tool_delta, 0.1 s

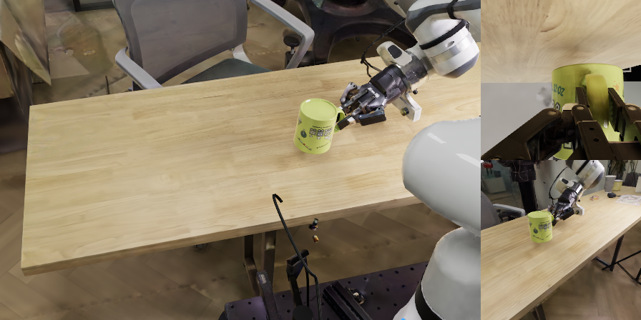R 226 850 979, -81 42 -41, 44 -2 -90, 18. Camera 920, 0 71 71, 100 0 0

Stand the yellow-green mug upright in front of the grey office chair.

R431489497504463499482
